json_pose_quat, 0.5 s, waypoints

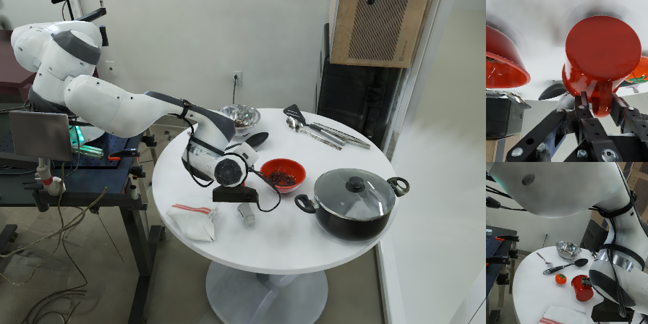R 540 -140 98, 3 80 -59, -100 3 0, 25. Camera 562 -1166 924, 1 79 -62, 100 -1 0
{"arm": {"position": [0.540, -0.140, 0.098], "rotation": [0.323, -0.621, 0.642, 0.313], "gripper": 0.025}}

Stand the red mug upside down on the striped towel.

{"arm": {"position": [0.540, -0.141, 0.101], "rotation": [0.326, -0.621, 0.639, 0.316]}}
